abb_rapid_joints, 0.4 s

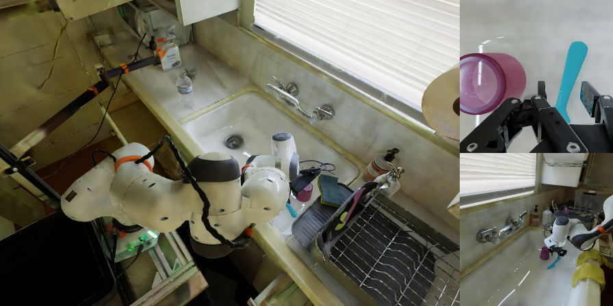R joints -71 63 57 -112 -96 122 -54, 567 -232 57, 8 -34 -94, -100 -8 -6, 43. Camera 60 -463 1006, 36 50 -79, 81 -59 0
MoveAbsJ [-71.5,63.0,56.6,-111.7,-96.5,122.5,-53.9], vmax, fine, tool0;
g_MoveTo 42.8;

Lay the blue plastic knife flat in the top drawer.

MoveAbsJ [-69.3,64.8,55.7,-110.5,-95.1,119.6,-54.7], vmax, fine, tool0;
g_MoveTo 42.7;
